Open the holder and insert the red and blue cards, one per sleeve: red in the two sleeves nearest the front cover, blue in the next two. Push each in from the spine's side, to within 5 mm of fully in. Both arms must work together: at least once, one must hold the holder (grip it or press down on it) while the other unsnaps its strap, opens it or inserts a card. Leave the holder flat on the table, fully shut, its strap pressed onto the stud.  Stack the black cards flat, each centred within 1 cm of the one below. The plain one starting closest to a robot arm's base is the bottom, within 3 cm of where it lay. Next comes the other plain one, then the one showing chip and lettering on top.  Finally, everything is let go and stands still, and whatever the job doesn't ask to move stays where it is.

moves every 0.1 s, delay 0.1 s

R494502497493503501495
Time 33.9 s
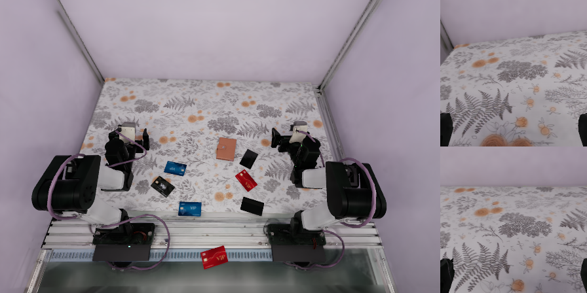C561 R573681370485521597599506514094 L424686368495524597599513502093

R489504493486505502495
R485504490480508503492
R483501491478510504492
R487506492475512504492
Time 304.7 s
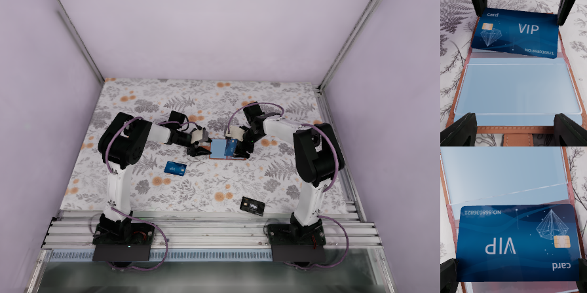C561 R524706362458590508520501598084 L497711360588548496496499400058

R499506498 L500503499
R500506499 L499503499
R502505500 L499503499
R502506500 L500503499
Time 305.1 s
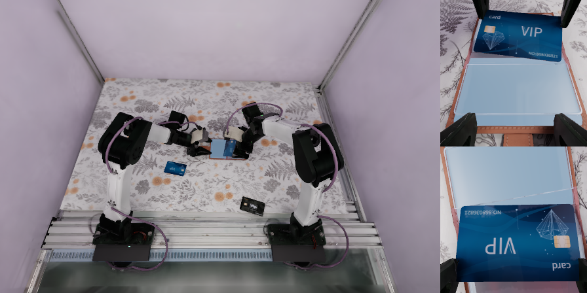C561 R523706362458590508519501598084 L497711360588548496496499400058

R502505500 L500503499
R502505500 L500503499
R501505500 L500503499
R501505499 L500502499
R500504499 L500503499
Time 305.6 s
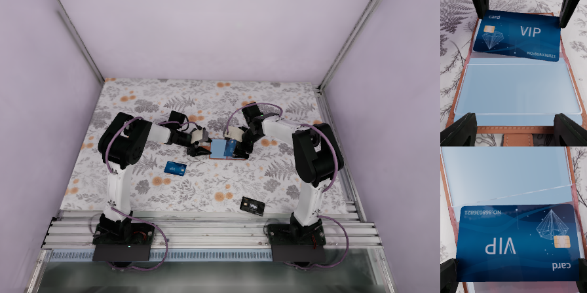C561 R523706362459591508520501598084 L497711360588548496496499400058

R500502499 L499502499
L500503499
L500503499
L500502499
R498501500 L499503499
R496502500500500502500 L499503499
R493503500500499505500 L499503499
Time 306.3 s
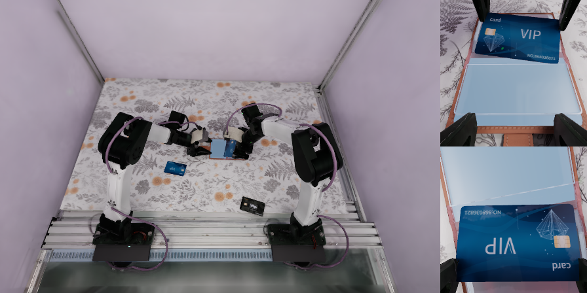C561 R523707362459591508520501598084 L497711360588548496496499400058

R491503500500498507500 L500503499
R490503500499497508500 L500503499
R489502500499495509500 L500503499
R490501500498494509500 L500503499
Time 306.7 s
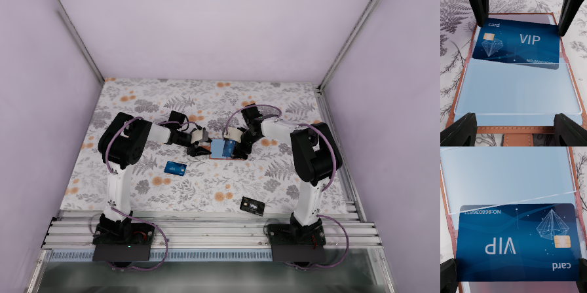C561 R522708362456589508520501598084 L497711360588548496496499400058

R490501501499494509500 L500503499
R493501501499495507500 L499503499
R495501501498496505500 L499503499
R497501501498497504500 L500503499
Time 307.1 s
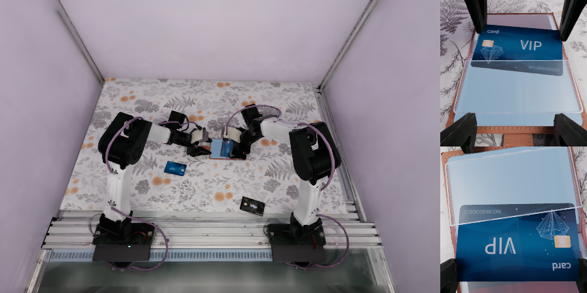C561 R520708362451587506516502599084 L497711360588548496496499400058

R498501501498498503500 L500503499
R499501500498498503500 L499503499
R499501500498498503500 L499502499
R499501499498498502500 L500502499
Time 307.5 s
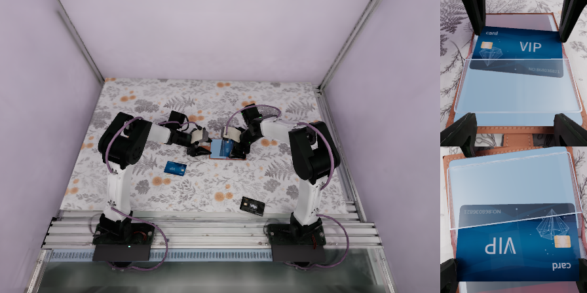C561 R519708363450586506515502599084 L497711360588548496496499400058

R499501498 L500503499
R500501498 L500503499
R501501498 L499503499
R501501498 L499503499
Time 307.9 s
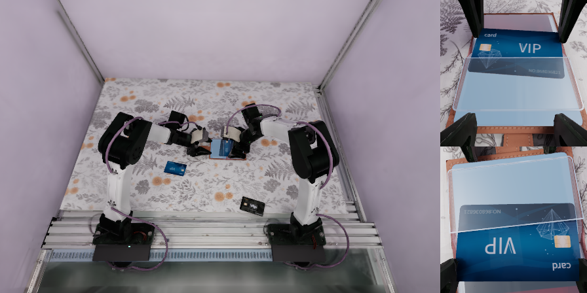C561 R518707363448585504513503599084 L497711360588548496496499400058

R501501498 L500503499
R501501498 L500503499
R499502499499498500500 L500503499
R496502501499495501500 L499503499
R493503502498492502500 L499503499
R491503502498491503500 L500503499
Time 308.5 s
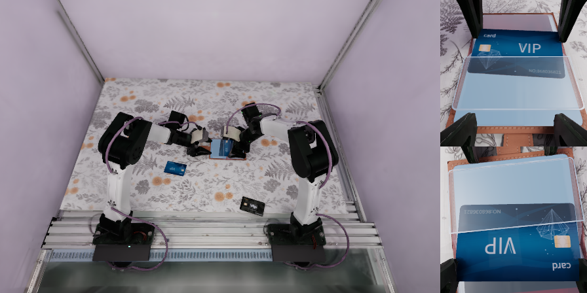C561 R518707363447585502511504599084 L497711360588548496496499400058

R493504501499493502500 L500503499
R494504500500495502500 L499503499
R495504500501498502500 L499503499
R494504500501499503500 L499503499
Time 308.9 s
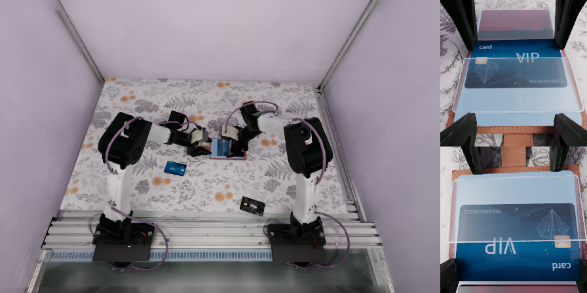C561 R515708364444583497504506600084 L497711360588548496496499400058

R492505500501500504500 L499503499
R494505499 L499503499
R496504498 L499503499
R496505498 L499503499
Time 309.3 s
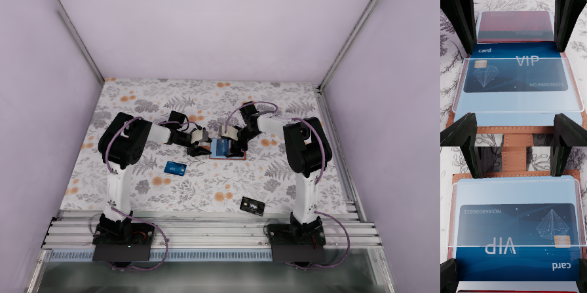C561 R515708364442582497503506600084 L497711360588548496496499400058

R496504498 L500503499
R496504499 L499502499
R496504498 L499503499
R496504498 L499503499
R496504498 L499503499
R496504499 L499503499
R496504499 L500503498
R496504498 L499503499
R496504499 L499502499
R496504499 L499503499
R496504498501500501514 L499503499
R496504498501500501509 L499503499
R496504499501501501508 L500503499
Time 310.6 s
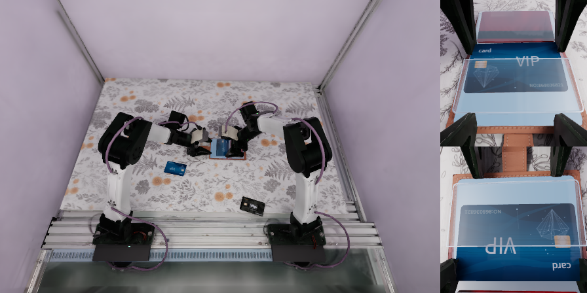C561 R515708364442581496503506600088 L497711360588548496496499400058

R496505500 L500503498
R496505500 L499503499
R496505500 L499503499
R497493499 L499503499
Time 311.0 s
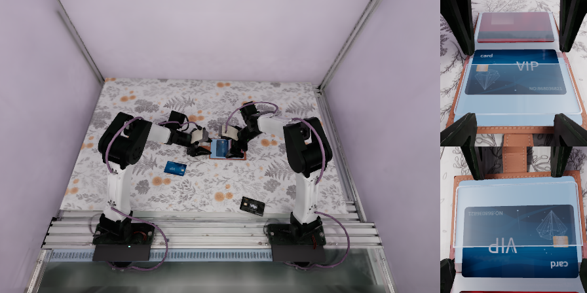C561 R515708364442581497503507600092 L497711360588548496496499400058

R497481499 L499503499
R497481499 L499503499
R497482499 L500503499
R496482501 L500503499
R496482501 L499503499
R496482501 L499503499
R496482501 L500503498
R496482501 L499503499
R497483503503499501500 L499503499
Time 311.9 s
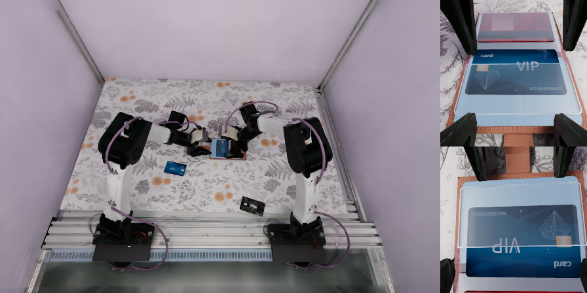C561 R514708363442581495504509600092 L497711360588548496496499400058

R498486507504500501500 L499503498
R500491508504500501500 L499503499
R501498506 L499503499
R502502503 L499503499
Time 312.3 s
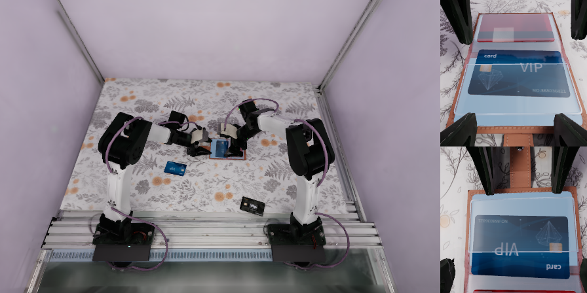C561 R513703363441581496503507600092 L497711360588548496496499400058

R502502503 L500503498
R502502503 L499503499
R502502503 L499503499
R501502502 L499503499
R500502502 L500502499
R500502501 L499503499
R500502501 L499503499
R500502500 L499502499
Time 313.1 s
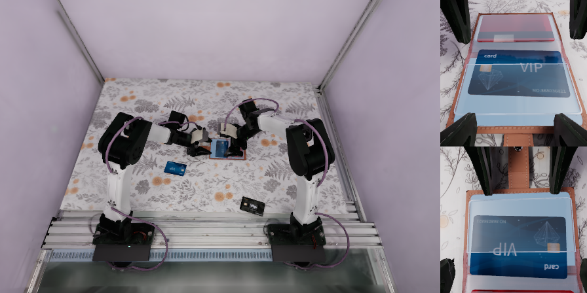C561 R513703363441581497503506600092 L497711360588548496496499400058

R500502500 L499503499
R500502499 L499502499
R501502499 L499503499
R500502499 L499503499
R501502499 L499503499
R499501499498508499495 L496497499
R498499500496516497495 L492492499
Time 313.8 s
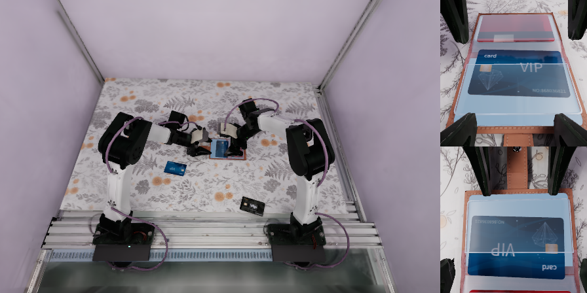C561 R513703364441581498503505600092 L497711360588548496496499400058

R497498500495524496492 L489487499
R497494499495528495493 L486482499
R494489500496529496494 L480479498499500499500
R494488502497527496500 L475477499499500497500
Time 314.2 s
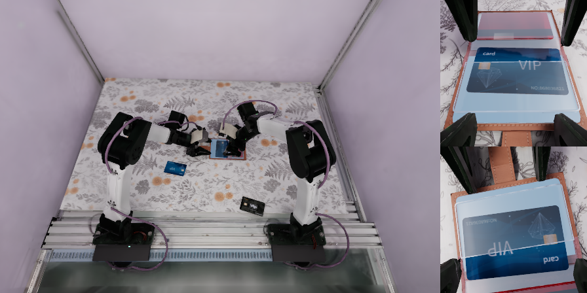C561 R513704364446584504521509597083 L496711360587549496495499400058

R496491503497524497500 L474476501499500495500
R498495502496525496500 L480475502501500494500
R498496500495527496500 L488475501502500494500
R497495499495530495500 L493476501503501495500
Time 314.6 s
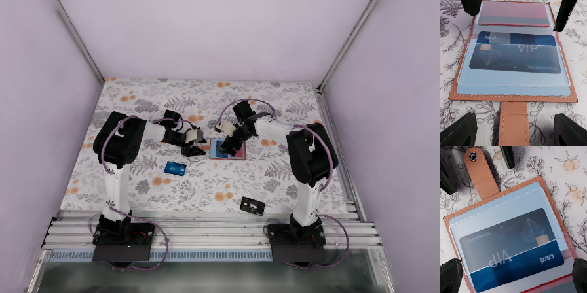C561 R512703365451586513542510590081 L491711360587550495497495400058

R496493500496531495500 L495476501504501495500
R497492501496532495500 L495476502504501495500
R498492502497533495500 L495475502503500495500
R499490503497533495500 L497476503504500495500
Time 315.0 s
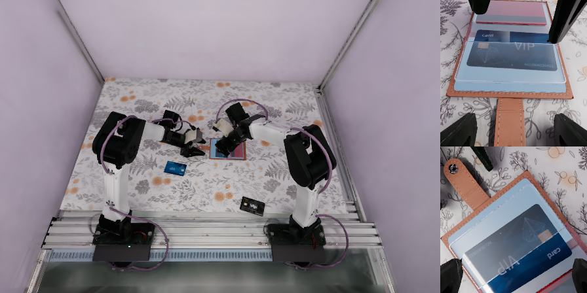C561 R511703364461590520564511576081 L490711359586550494497494400058

R498489504497533495500 L500477505505501495500
R497488505497533495500 L504480507506502494500
R498491504496534495500 L505485506505502495500
R500497501495534494500 L504490505504502496500
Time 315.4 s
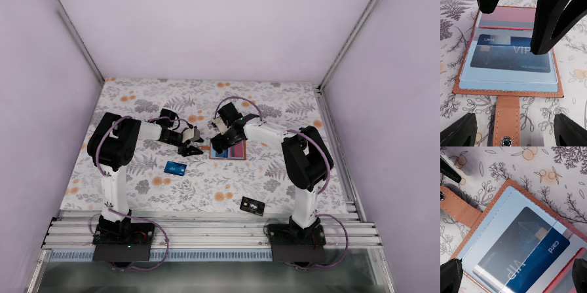C561 R509700365471592527582510556081 L488707359587549495498494400058

R502504499493534493500 L504492506504501497500
R504509497492533491500 L503493506504501497500
R505509496493533491500 L502495506503501498500
R505507496493533491500 L501497505
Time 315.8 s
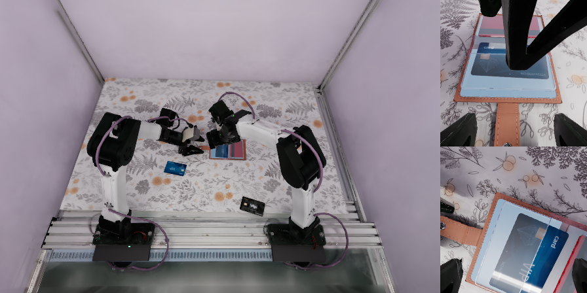C561 R507699367482594530595508530081 L489706359588547495496496400058

R505506495494533491500 L500499503
R506505496495525492500 L500502500
R508506495496517493500 L499504498
R510506494497511494500 L500504498
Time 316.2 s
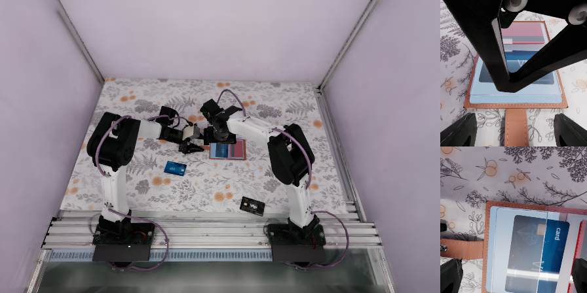C561 R506699367493596528600505506081 L489704360589546495495499400058

R509505495498507494500 L500504498
R506504497500505495500 L499504498
R505504498500503495500 L500504498
R503504498500502496500 L500504498
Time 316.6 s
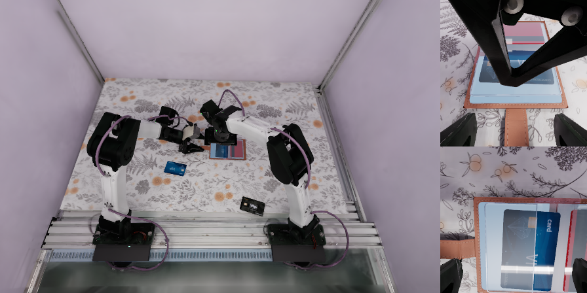C561 R508700366497596527600503499081 L489704360589546495495499400058

R502503499 L500504498
L499504498
L499503498
L500503498
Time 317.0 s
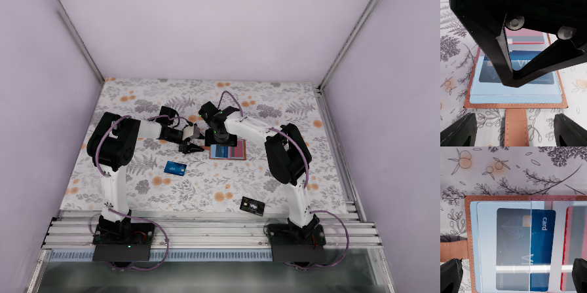C561 R509701365501596527600500498081 L489704360589546495495499400058

L499503498
L500503498
R499506500 L500503498
R498511500500499502500 L499503498
R498512500 L499503498
R498517499 L499503498
R500520498 L500503499
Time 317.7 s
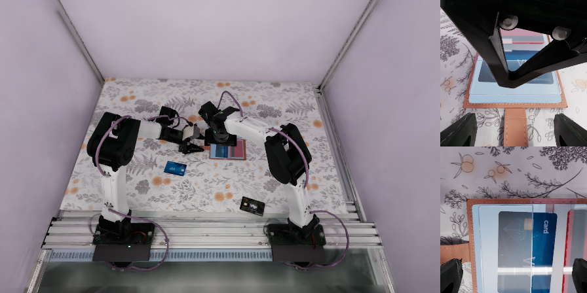C561 R508701366500596528600500498081 L489704360589546495495498400058

R500521497 L500502500
R500519497
R500515498
R500511498
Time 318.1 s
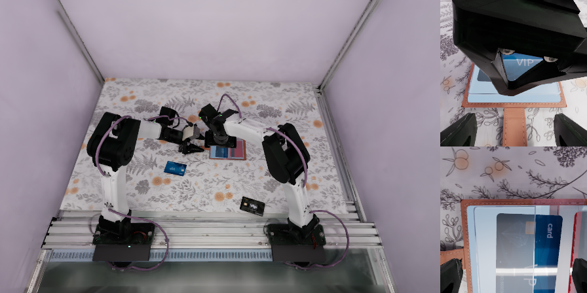C561 R508705366500596528600500498081 L489705360589546495495498400058

R500511497
R500513497
R501515496
R501516496
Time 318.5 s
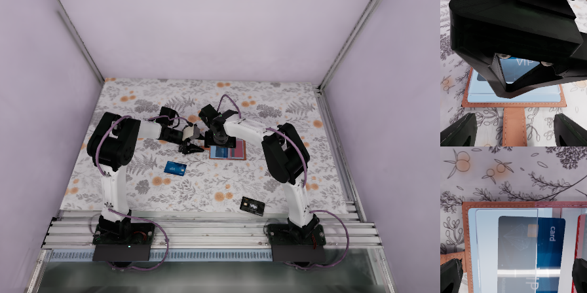C561 R508705366500596528600501498081 L489705360589546495495498400058

R501516495
R501514496
R501512496
R501511496
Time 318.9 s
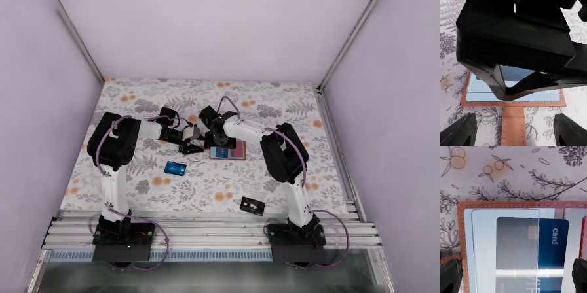C561 R508707366500596528600501498081 L489705360589546495495497400058

R501510496
R501510496
R501510496
R501509496
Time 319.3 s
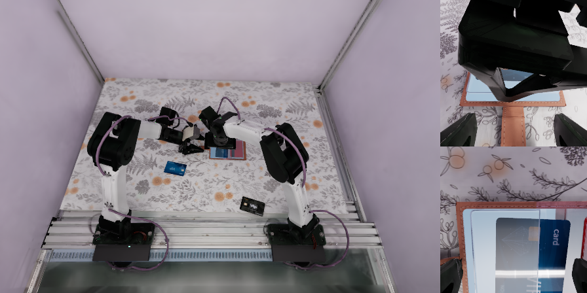C561 R508708366500596528600501498081 L489705360589546495495497400058

R499505498
R499503498
R500501498
hold
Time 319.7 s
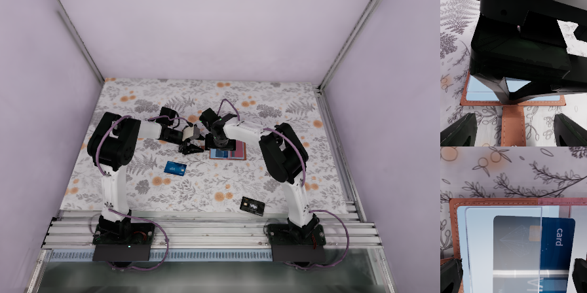C561 R508710366500596527600501498081 L489705360589546495495497400058

hold
hold
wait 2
R500499501500500501495
R500499501500500501495
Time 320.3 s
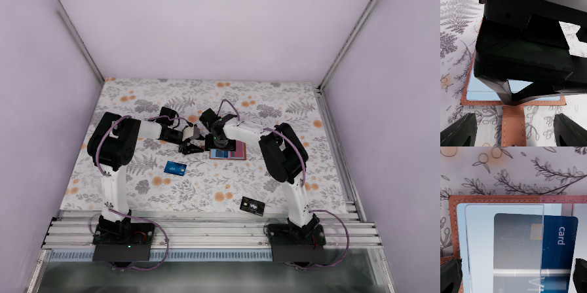C561 R508710365499596527600501498081 L489705360589546495496497400058

R500499501500500501492
R501499501500500500492
R502499501501500500492
R502499500501501500492
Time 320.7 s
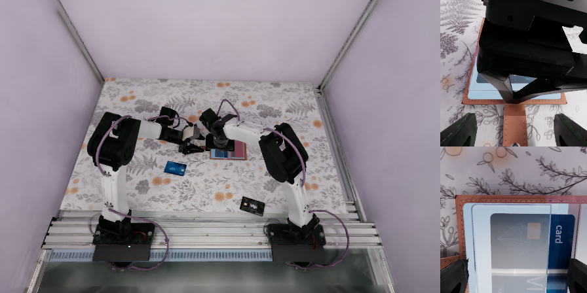C561 R507710365498596527600502499071 L489705360589546495496498400058

R502499500500501499492
R502499500500501499492
R503499500500501499492
R502499500500501499495
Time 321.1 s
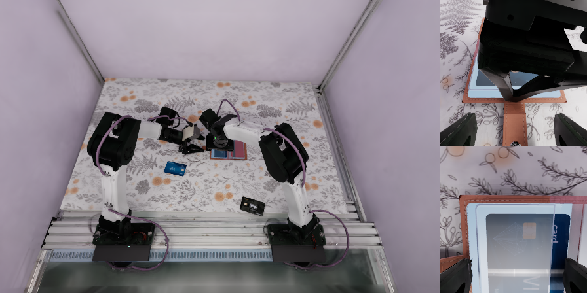C561 R507710365498596527600503499067 L489705360589546495496498400058

R502499500500501499495
R498497499500500506506
R494494500500500513500
R494493499500500519500
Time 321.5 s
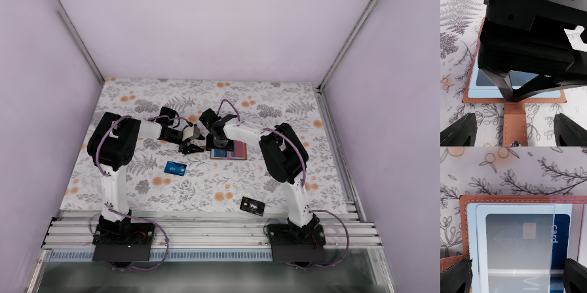C561 R507710365497596527600504499067 L489705360589546495496498400058

R494492499499500523500
R495492499499499524500
R494492499499499525500
R494493499499498526500
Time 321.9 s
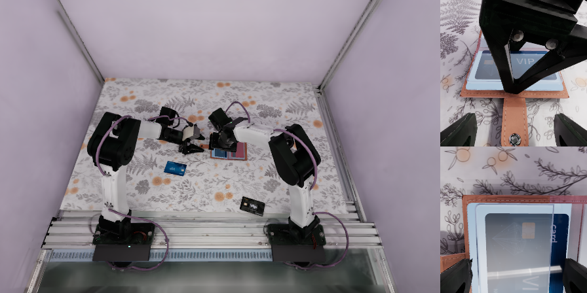C561 R508708365480594529598521498067 L489705360589546495496498400058

R495493499499498528500
R495493499499498529500
R495493499498498529500
R494495499498498522500
